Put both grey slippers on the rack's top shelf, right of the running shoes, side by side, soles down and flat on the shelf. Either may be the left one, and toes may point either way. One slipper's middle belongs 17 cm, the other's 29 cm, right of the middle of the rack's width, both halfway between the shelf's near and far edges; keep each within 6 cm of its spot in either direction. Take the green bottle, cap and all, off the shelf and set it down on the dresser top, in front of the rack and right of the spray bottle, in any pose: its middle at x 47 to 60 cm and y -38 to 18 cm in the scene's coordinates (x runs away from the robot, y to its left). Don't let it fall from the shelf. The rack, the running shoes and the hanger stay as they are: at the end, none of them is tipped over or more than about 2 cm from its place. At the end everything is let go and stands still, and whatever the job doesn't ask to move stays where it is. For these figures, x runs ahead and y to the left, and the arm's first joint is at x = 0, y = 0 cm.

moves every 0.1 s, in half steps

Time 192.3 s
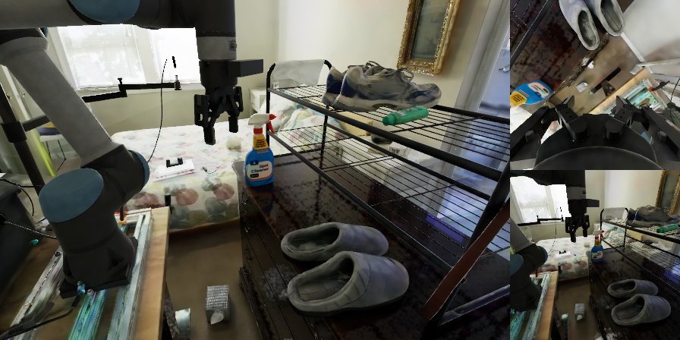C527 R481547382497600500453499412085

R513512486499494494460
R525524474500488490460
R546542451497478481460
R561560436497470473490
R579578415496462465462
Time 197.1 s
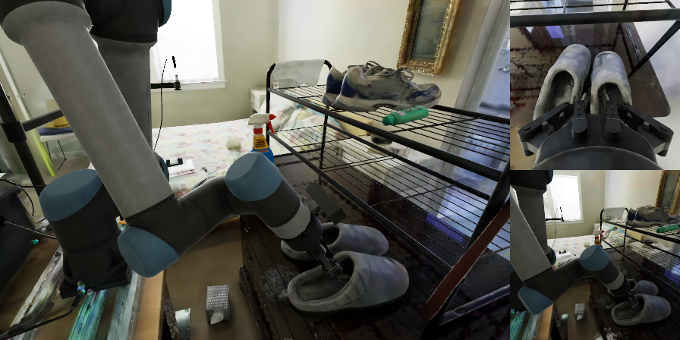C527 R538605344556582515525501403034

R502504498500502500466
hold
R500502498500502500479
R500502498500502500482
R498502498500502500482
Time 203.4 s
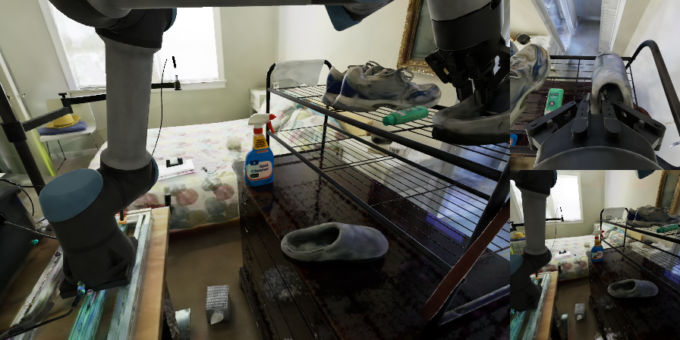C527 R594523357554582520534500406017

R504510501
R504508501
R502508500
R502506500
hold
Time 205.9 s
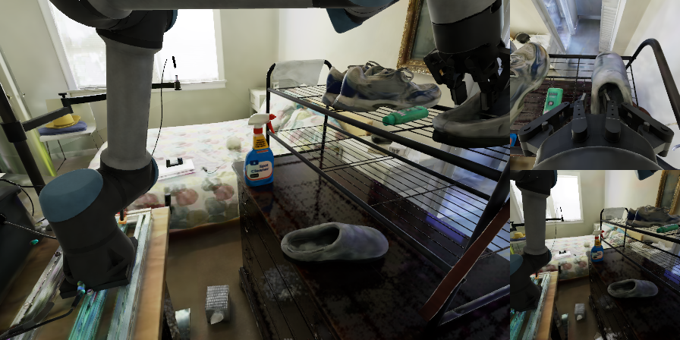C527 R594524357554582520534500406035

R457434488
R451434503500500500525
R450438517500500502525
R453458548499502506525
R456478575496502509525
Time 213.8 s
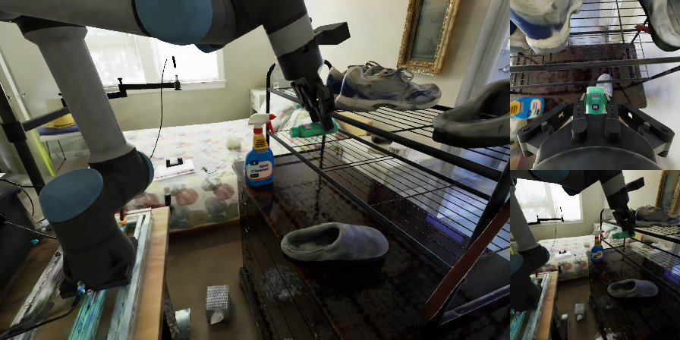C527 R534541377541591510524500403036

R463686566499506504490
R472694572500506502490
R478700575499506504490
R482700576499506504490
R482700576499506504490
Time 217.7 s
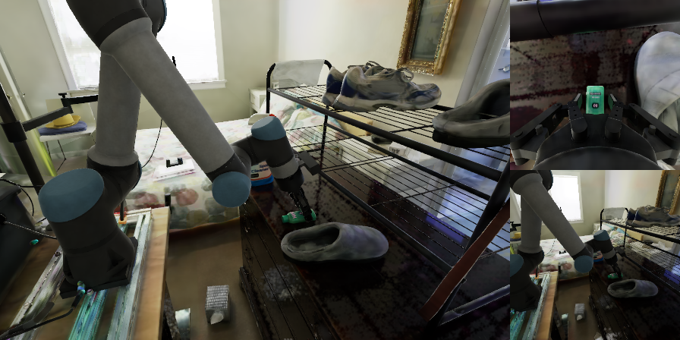C527 R534613400538592507519500402055

R467418494
R458396486500500500487
R451380477500500500487
R456386451501502496487
R462394430502506490490
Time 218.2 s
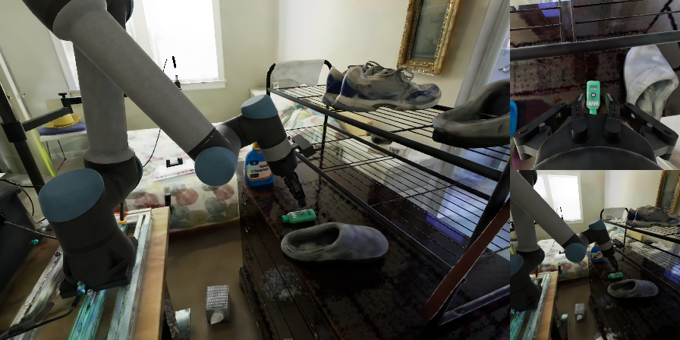C527 R529598396539592507518500402042

R477418394503508484500
R488440364504512480500
R499458341504514476500
R505468328502514476500
R508478333502514476500
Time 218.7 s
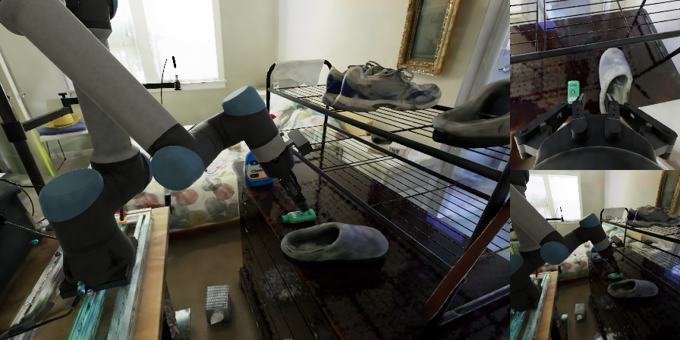C527 R527590376548588506512500401042

R511484341502512476500
R520502369502510480500
R526516393501508484500
R529526428500506490500
R529532454499504494500
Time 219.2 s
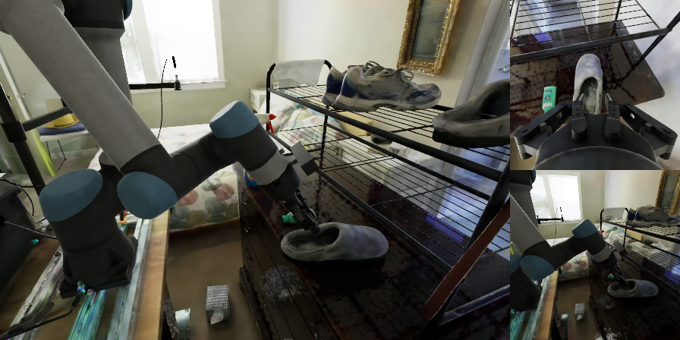C527 R530590358556583504507500400042

R521526473
R515518486
R509508494
R507502497
R504500499
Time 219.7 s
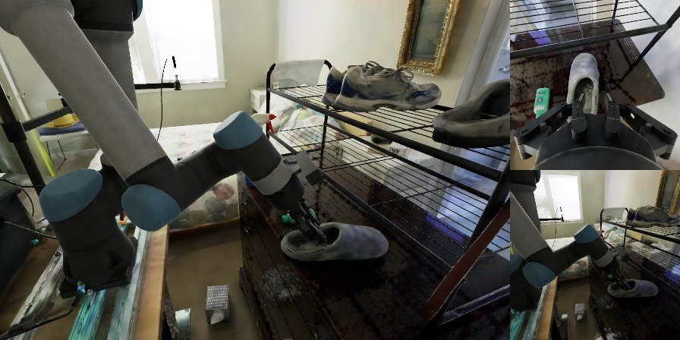C527 R532593355557582503506500400042

R504498499
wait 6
R506510501
R512520500
R520530502
R518526501
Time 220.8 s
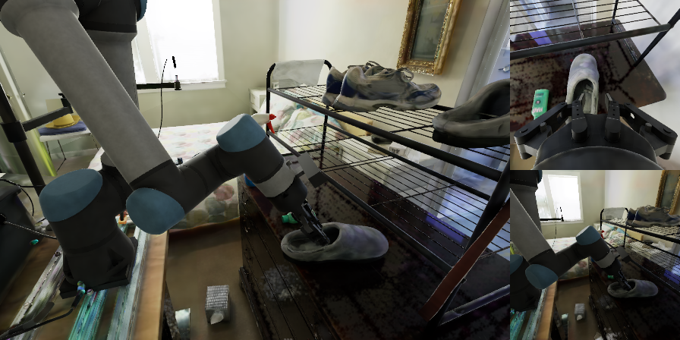C527 R534594355557582503506500400042

R520530500
R520532500
R522534500
R518526499
R518526499
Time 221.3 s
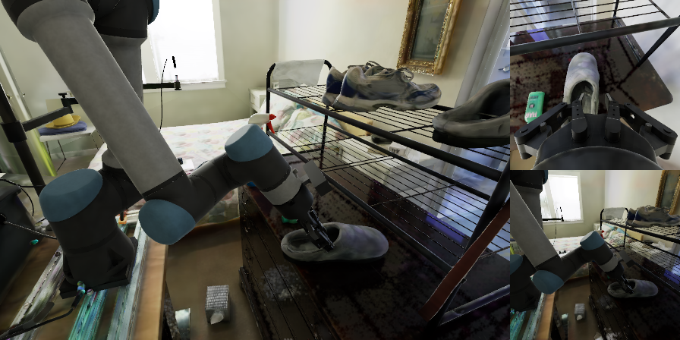C527 R537599355557582504506500400042

R516526501
R516526501
R512522500
R512520500
R512520500
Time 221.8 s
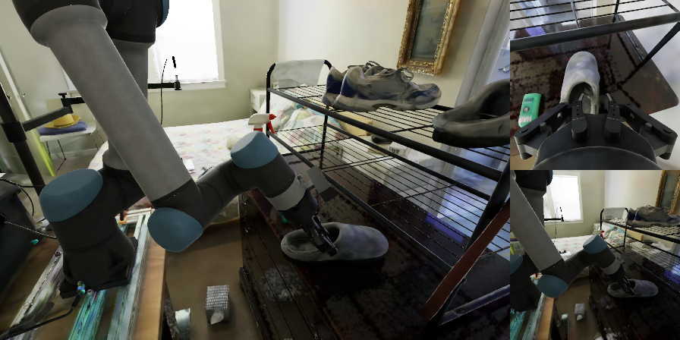C527 R540603356557582504506500400042

R512518500
R512518500
R510516500
R508512499500502500460
R504508499500502500460
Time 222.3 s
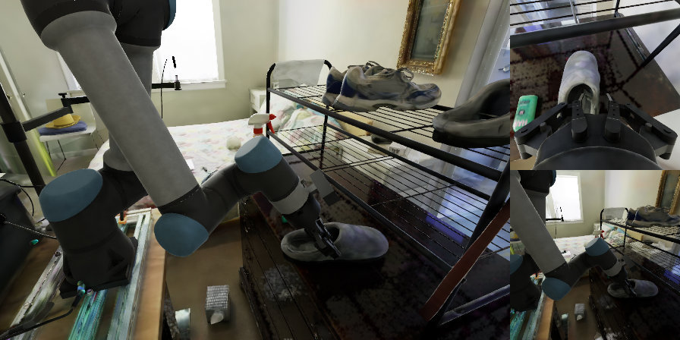C527 R541605356557582504506500400042

R502506498500502500460
hold
R500502498500500500471
R500502500500500500483
R500502500500500500482
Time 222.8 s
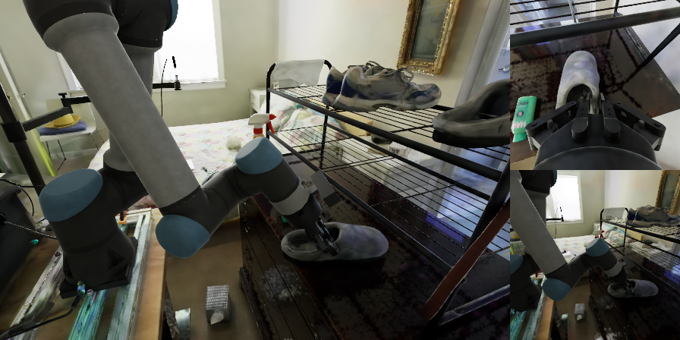C527 R542605356557582503506500400017

R500502500500500500482
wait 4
R492482499
R487462496
R487462496
R488468498
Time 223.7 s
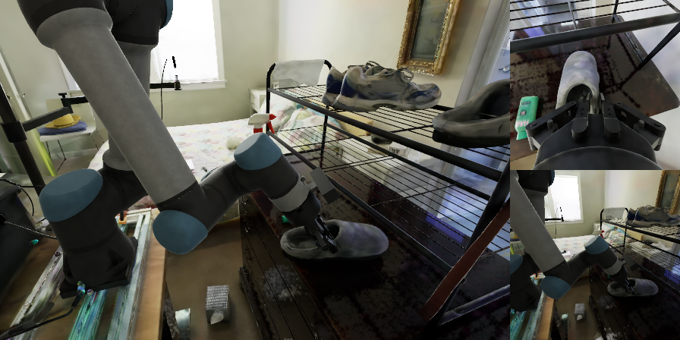C527 R541603355557582503506500400017

R492480499
R494488501
R496492501
R496496501
R498496500
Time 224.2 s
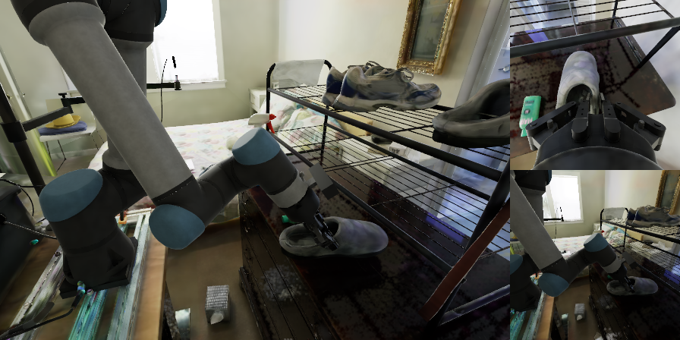C527 R540601355557582503506500400017

hold
hold
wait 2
R478498498
R458496496
R422490492
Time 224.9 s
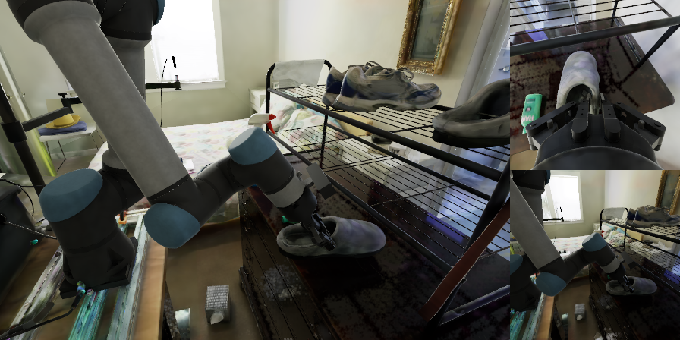C527 R538600355557582503506500400017

R394484489
R375464485
R363446483
R375414483500496500490
R391390482500492500490
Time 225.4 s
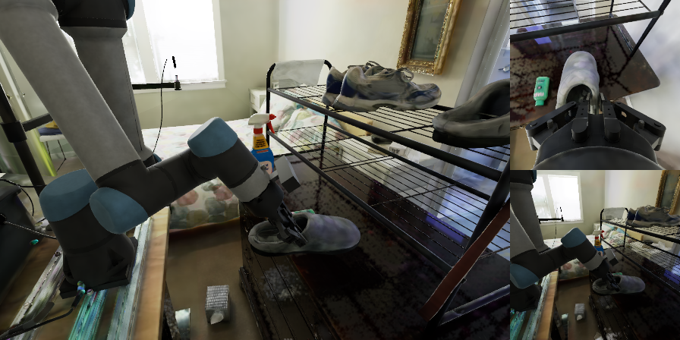C527 R522595353557582503506500400017

R424356482500488500490
R450330483500484500490
R473310483500484500490
R489296484500482500490
R497288483500482500490
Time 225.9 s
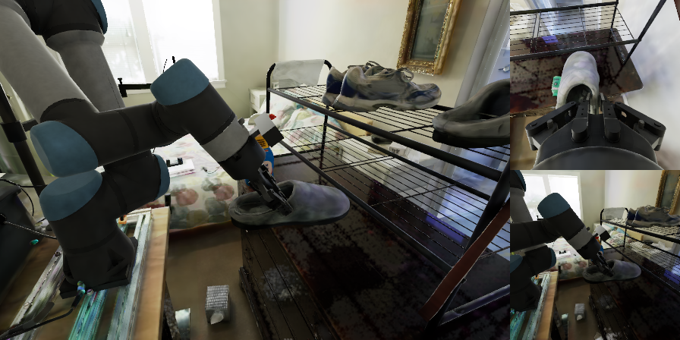C527 R513569349557582508514500401017

R501284484500482500490
R503286484500484500490
R503288484500484500490
R508298487500484500490
R514308488500484500490
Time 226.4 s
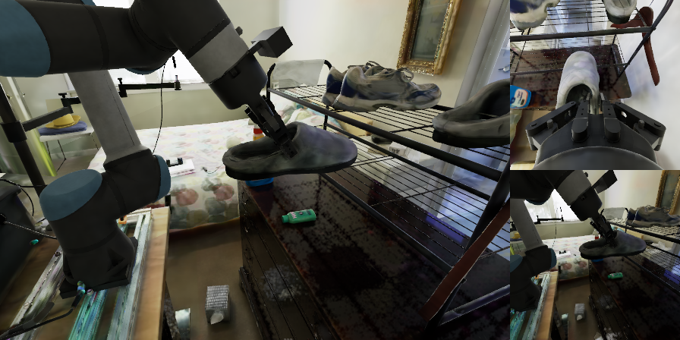C527 R514538347555582513522500403017

R535332498500486500490
R554354506500488498490
R590390521500492500490
R618420532500494500490
R650452546
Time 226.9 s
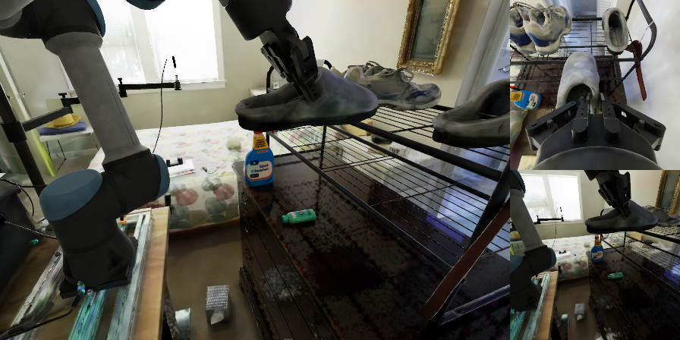C527 R523517348555582516528501404017

R673476556
R690492563
R699502567
R701508569
R701510569
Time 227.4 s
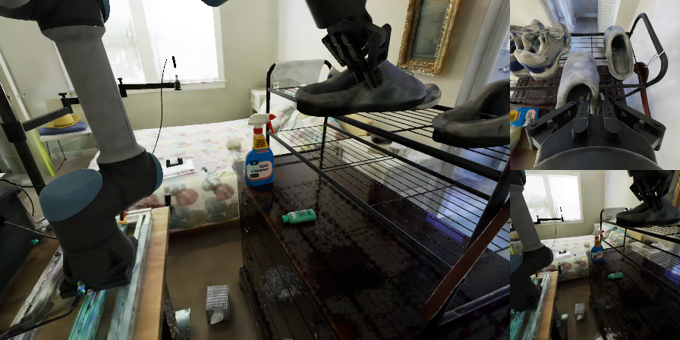C527 R550515357554582517529501404017

R689510565
R681510564
R664512557
R651512552
R630520546
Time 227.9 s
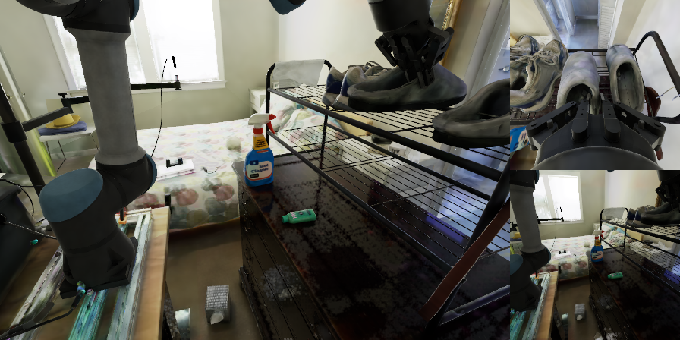C527 R576517366554582517529501404017

R613528539
R586538530
R565546522
R544546514
R529542509
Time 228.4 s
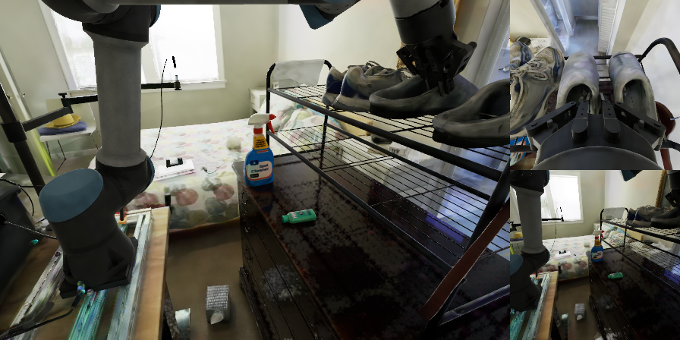C527 R588522370554582517529501404017

R517530505
R511522504
R508516503
R506512503
R504508501
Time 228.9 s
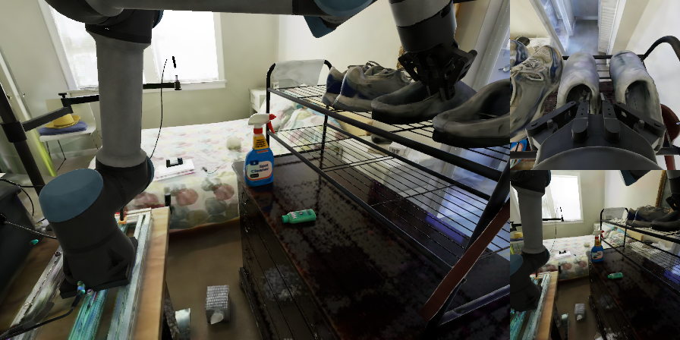C527 R589524371555582517529501404017

R504508501
R504506501
R502506500
hold
hold
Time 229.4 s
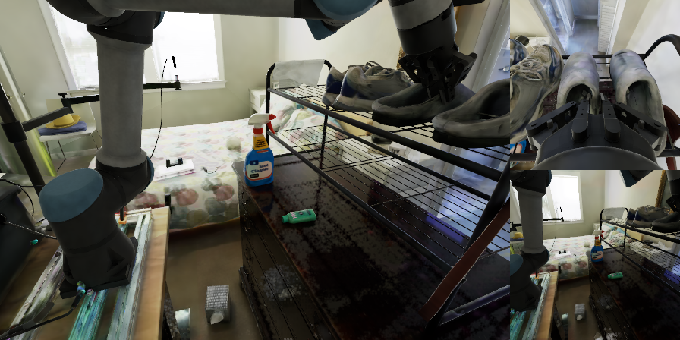C527 R590525371555582517529500404017

hold
hold
R500498500500500500515
R500498500500500500515
R500498500500500500515
R500498500500500500515
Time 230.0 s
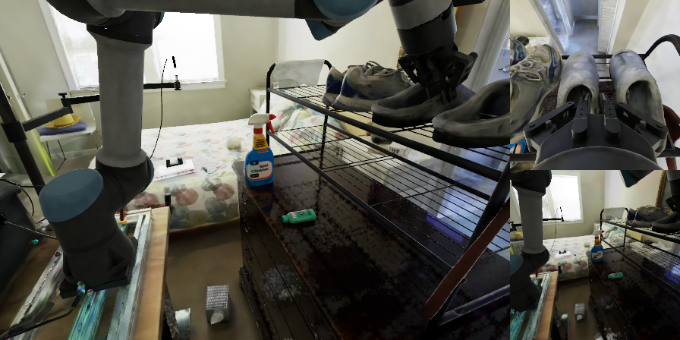C527 R590525371555582517529500404028

R500498500500500500510
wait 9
R492490499
R485478495
R469456490
R456438486
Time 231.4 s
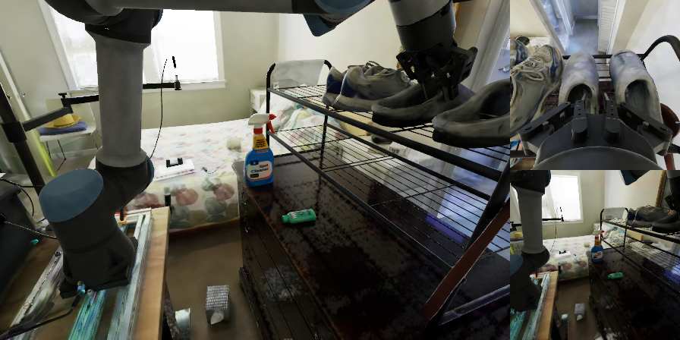C527 R588523370554582517528500404032

R437422480500500498540
R419410475500500498540
R408414471500500498540
R400422469500500500540
R406434470500500500540
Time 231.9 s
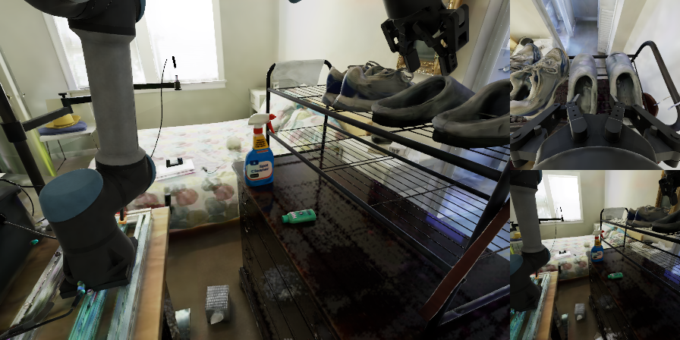C527 R578512367555582516528500404059

R414446472500500500526
R427458476500500500513
R440466481500500500512
R459478488
R473486493
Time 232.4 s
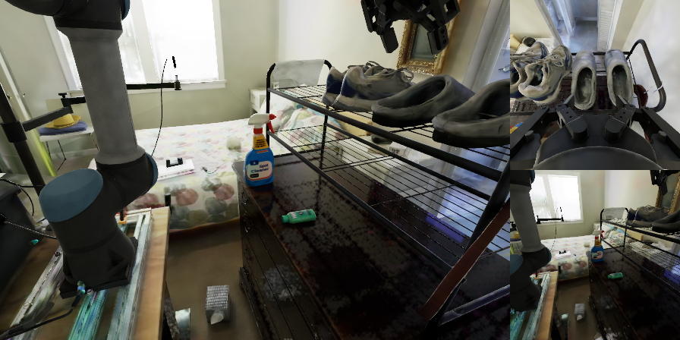C527 R567505363555582516528500404085

R484492497
R490496498
R494500499
R496500499
hold
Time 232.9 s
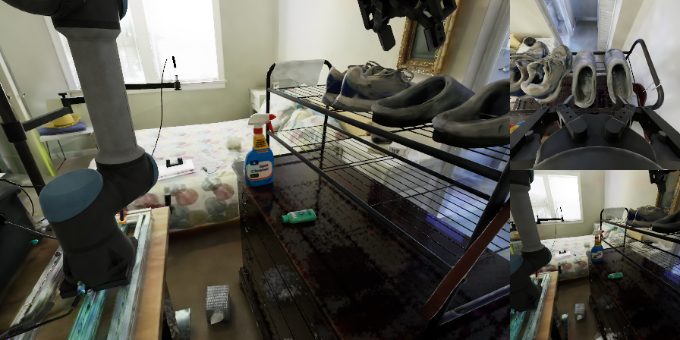C527 R566504363555582516528500404085

hold
hold
hold
hold
hold
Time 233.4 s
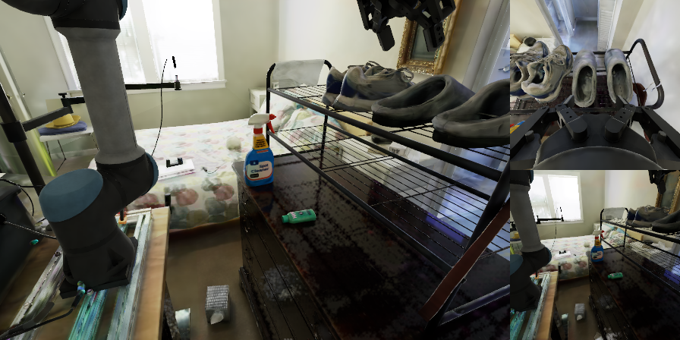C527 R565504363555582516528500404085

hold
hold
hold
hold
hold
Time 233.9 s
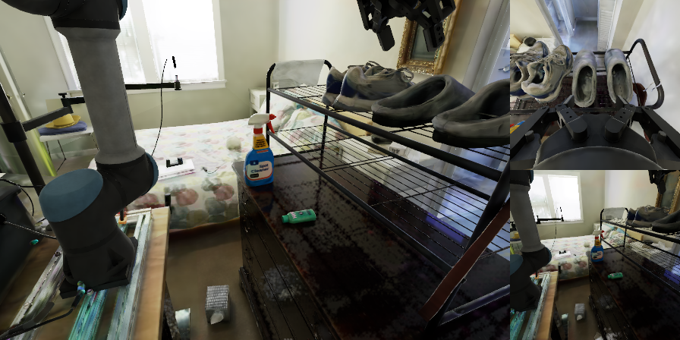C527 R565504363555582516528500404085

hold
hold
hold
hold
hold
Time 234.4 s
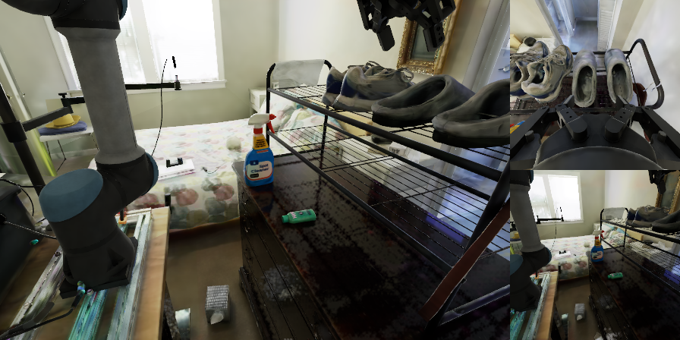C527 R565504363555582516528500404085

done
